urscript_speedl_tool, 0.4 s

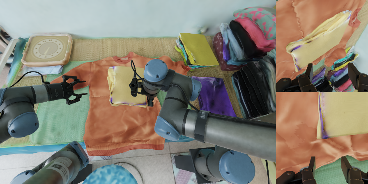R 88 636 288, 5 99 11, 5 -12 99, 44. L -259 591 322, 67 57 48, -7 -60 80, 60. Camera 781, 3 89 45, 100 -4 0

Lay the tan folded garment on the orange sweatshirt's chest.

speedl(in_tool([-0.096, 0.021, -0.149, -0.01, -0.02, 0.00]), a=5) # right
rq_move(108) # right
speedl(in_tool([-0.002, 0.006, -0.003, 0.00, 0.00, 0.00]), a=5) # left
rq_move(82) # left
